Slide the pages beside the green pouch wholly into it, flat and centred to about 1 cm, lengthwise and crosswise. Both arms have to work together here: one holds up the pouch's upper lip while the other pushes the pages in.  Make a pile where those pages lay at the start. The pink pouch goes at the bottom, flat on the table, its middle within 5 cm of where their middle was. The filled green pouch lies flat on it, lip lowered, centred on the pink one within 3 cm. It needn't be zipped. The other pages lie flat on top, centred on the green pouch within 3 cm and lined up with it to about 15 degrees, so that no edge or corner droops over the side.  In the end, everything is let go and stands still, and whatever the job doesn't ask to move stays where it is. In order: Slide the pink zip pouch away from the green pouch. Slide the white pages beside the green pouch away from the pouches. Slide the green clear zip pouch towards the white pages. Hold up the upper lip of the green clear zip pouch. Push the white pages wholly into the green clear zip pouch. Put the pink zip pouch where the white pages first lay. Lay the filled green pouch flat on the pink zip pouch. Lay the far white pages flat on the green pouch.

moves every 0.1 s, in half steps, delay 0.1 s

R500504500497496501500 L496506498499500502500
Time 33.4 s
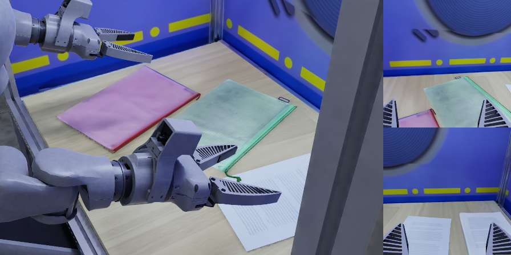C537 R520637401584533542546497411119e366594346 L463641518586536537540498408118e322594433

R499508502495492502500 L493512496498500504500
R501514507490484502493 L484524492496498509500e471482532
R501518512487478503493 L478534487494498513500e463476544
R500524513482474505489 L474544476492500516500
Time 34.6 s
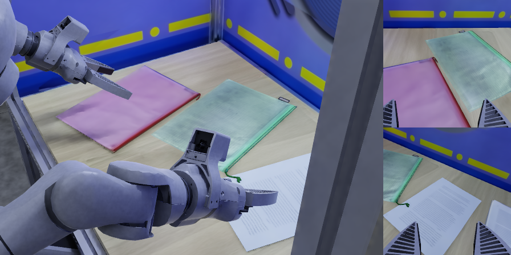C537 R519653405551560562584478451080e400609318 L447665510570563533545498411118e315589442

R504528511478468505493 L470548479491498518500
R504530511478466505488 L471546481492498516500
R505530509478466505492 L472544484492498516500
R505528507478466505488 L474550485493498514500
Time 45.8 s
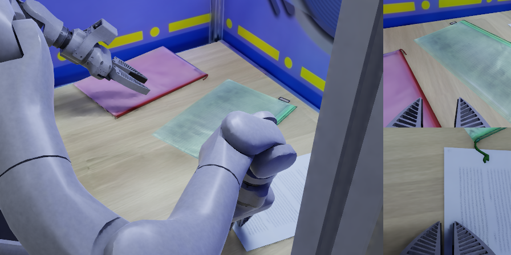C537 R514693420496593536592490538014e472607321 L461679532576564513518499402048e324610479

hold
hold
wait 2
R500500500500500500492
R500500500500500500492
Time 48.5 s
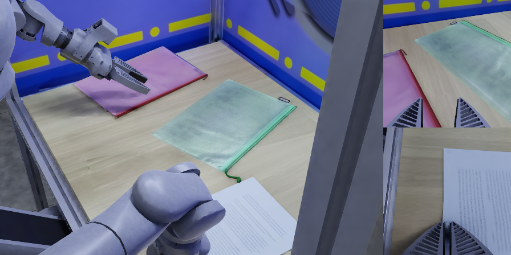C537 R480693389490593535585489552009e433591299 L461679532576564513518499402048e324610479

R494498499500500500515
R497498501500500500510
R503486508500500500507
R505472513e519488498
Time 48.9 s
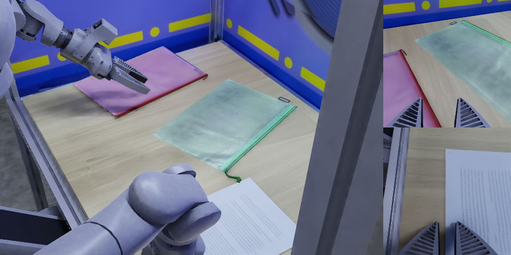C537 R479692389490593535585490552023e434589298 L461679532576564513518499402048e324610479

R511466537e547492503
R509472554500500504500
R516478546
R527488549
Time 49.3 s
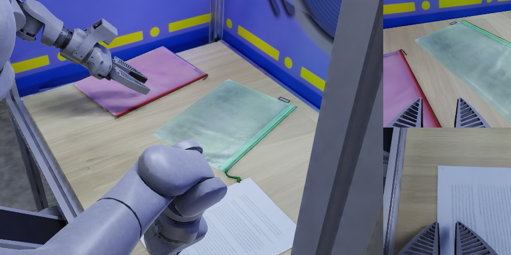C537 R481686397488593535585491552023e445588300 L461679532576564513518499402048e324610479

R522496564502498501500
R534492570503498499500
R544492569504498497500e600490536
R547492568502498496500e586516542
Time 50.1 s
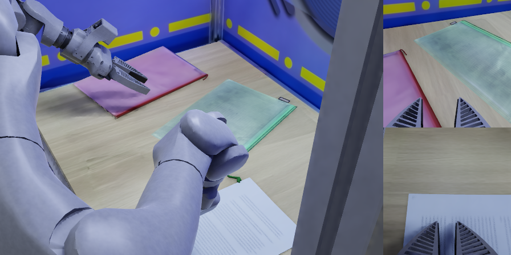C537 R485689420482592536585496553023e469598314 L461679532576564513518499402048e324610479

R553470606510500498500
R542482587506500501500
R536486585
R532488580504500500500e549516564
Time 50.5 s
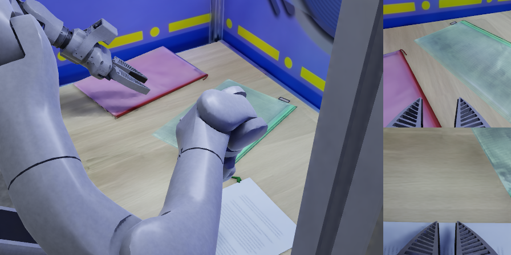C537 R492687435481590539585495553023e475611327 L461679532576564513518499402048e324610479

R529488581505500503500e550506562
R542484578
R535488579504500500500
R528490579505498503500
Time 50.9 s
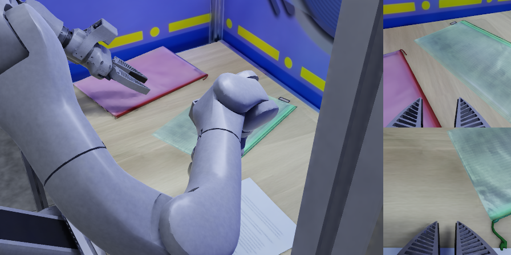C537 R496686450479589541585496553023e483614339 L461679532576564513518499402048e324610479

R525492577e541494562
R524492579504498502500e542486563
R536484580504500500500
R530486579505498503500
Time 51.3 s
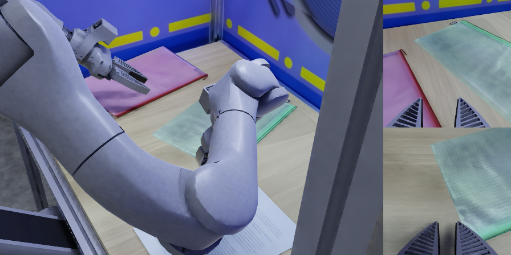C537 R502686466476587543585497553023e489614354 L461679532576564513518499402048e324610479

R520492577505498504500
R518494578e527484567
R516494577504498502500e527480567
R523486549
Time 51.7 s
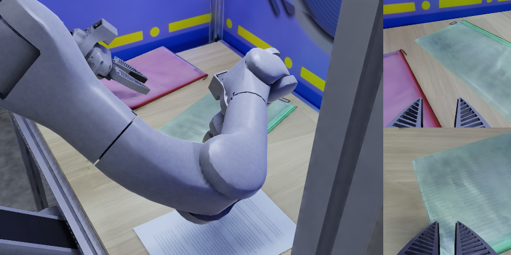C537 R505686480474585545585498553023e493613366 L461679532576564513518499402048e324610479

R515494541
R510504543502498501500
R511502546
R509502536e514482536
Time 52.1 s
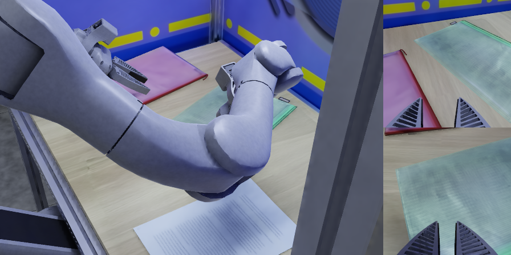C537 R508686486473585546585498553023e495612373 L461679532576564513518499402048e324610479

R507502530e515480529
R513494524
R508496520
R504502515
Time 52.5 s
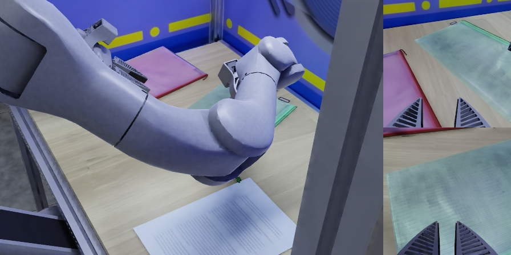C537 R509687491473585546584498553023e496610378 L461679532576564513518499402048e324610479

R502502514
R503502513
R503502513e510486512
R505502512e510484512
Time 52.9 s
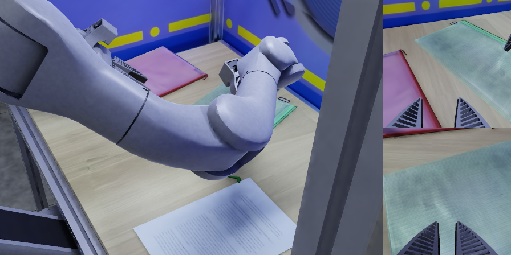C537 R509688493472584546584498554023e496610380 L461679532576564513518499402048e324610479

R511496514
R505496509
R497498505
hold
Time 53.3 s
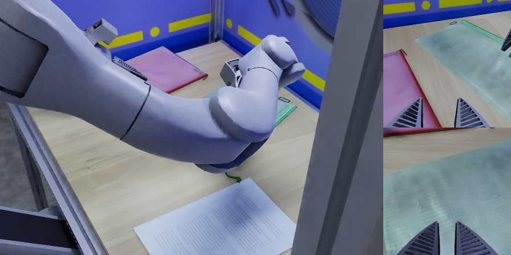C537 R511689495473585546584498554023e497608381 L461679532576564513518499402048e324610479

hold
hold
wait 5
R499504502
R499508502499500502500
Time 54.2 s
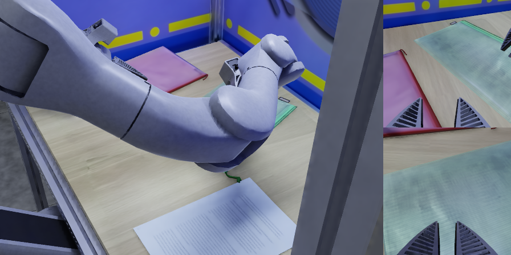C537 R510688495473585546584497554023e497608382 L461679532576564513518499402048e324610479

R499508502
R497506501
R496508503
R497508501
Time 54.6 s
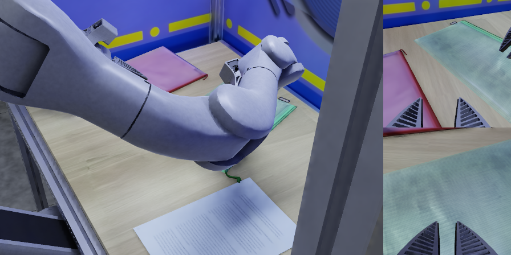C537 R510690496473585546584498554023e497608383 L461679532576564513518499402048e324610479

R497506501
R498508499
R499510497
R499510497e504496495
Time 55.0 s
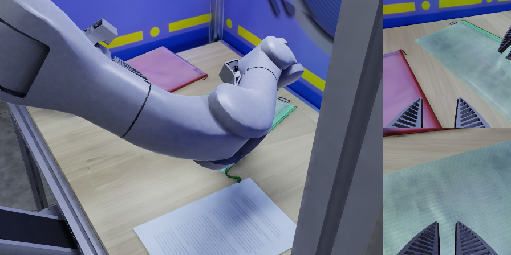C537 R510690496473584546584498554023e496608383 L461679532576564513518499402048e324610479

R497510496e504496495
R500500500
R500500500
hold
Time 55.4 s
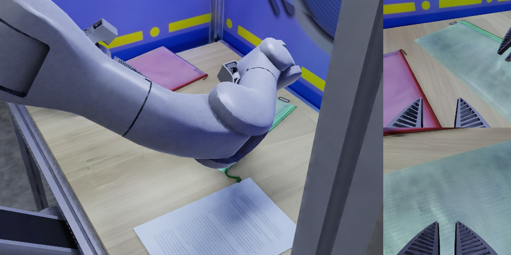C537 R509691497472584546584498554023e497608383 L461679532576564513518499402048e324610479

R502504496
R502504496
R502504496
R501506498
R489508495
R479508492
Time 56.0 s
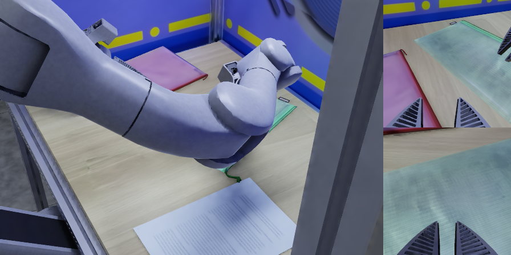C537 R509691497473585546584498554023e497608382 L461679532576564513518499402048e324610479

R460510478
R445510466
R437508456
R437506451
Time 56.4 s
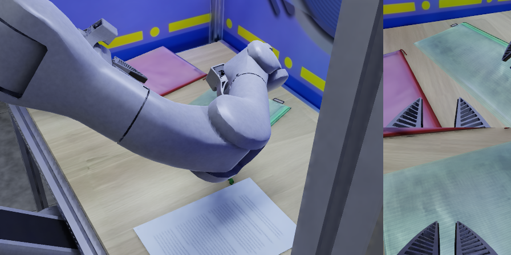C537 R501692493473584546584497554023e496610377 L461679532576564513518499402048e324610479

R436506449
R437504451
R437504451
R438504454
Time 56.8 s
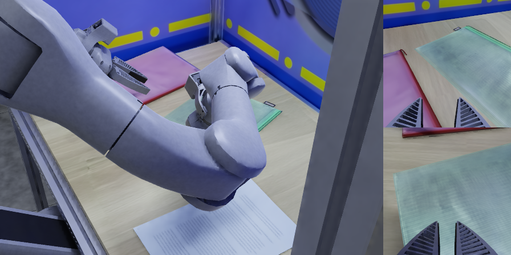C537 R489692485473585546584497554023e493613366 L461679532576564513518499402048e324610479

R437506456
R436506458
R436510458e468522462
R442510460e468520464
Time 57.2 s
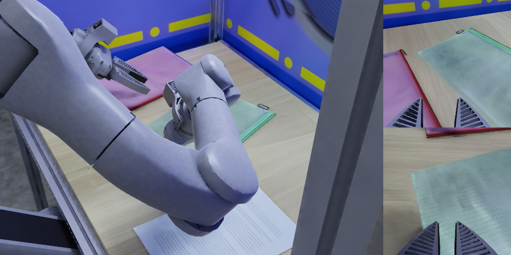C537 R475692477473584546584497554023e489615357 L461679532576564513518499402048e324610479

R455510469
R466508470
R470504470
R475504474
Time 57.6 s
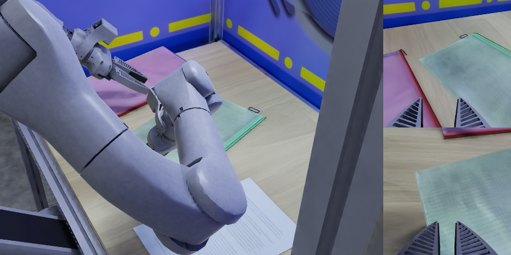C537 R469692473473584547584497554023e486617353 L461679532576564513518499402048e324610479

R478506480
R482504482
R486504484
R490504488
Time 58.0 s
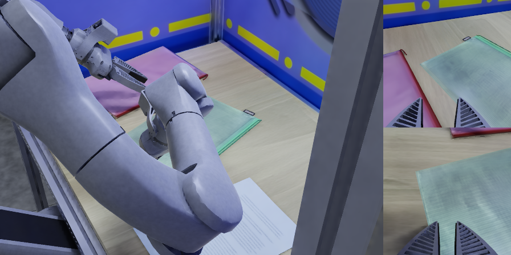C537 R465692470473584546584497554023e484618351 L461679532576564513518499402048e324610479

R490504488
R488504488
R487504489
R489504490
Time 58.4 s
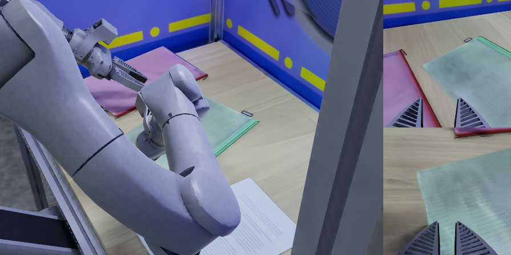C537 R463692469473584546584497554023e484618350 L461679532576564513518499402048e324610479

R493504492
R495504493
R496504494
R499504493
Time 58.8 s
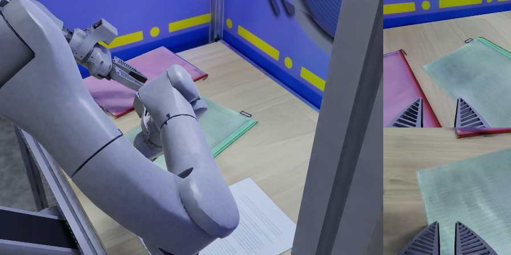C537 R462692468473584546584497554023e483618349 L461679532576564513518499402048e324610479

R500500500
hold
R501498498
R502496496
R502496496
R503498499
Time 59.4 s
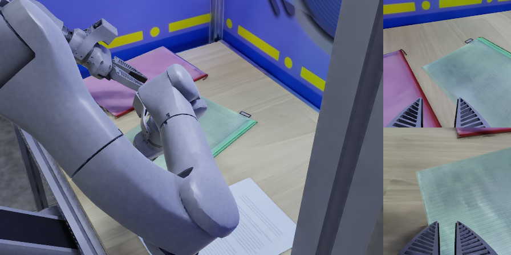C537 R462692468472585546584498554023e483618350 L461679532576564513518499402048e324610479

R504498500
R504498500
R504498500
hold
hold
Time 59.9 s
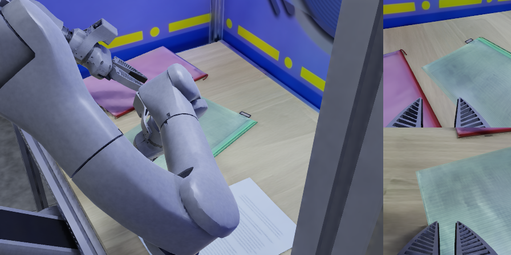C537 R463692468473585546584498554023e483618349 L461679532576564513518499402048e324610479

hold
hold
R500502500
hold
R499504502
R499504502
R497504501
R500500500
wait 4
R500502500
R492504494
R485502490
R467504477
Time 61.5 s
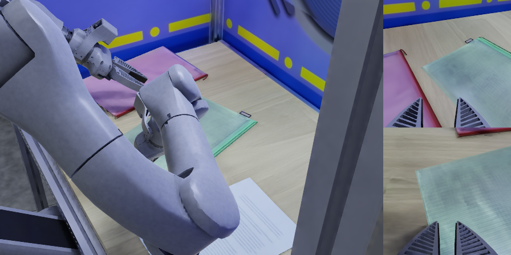C537 R462692467472584546584498554023e483618348 L461679532576564513518499402048e324610479

R456506467
R451508463
R455506465
R467506473
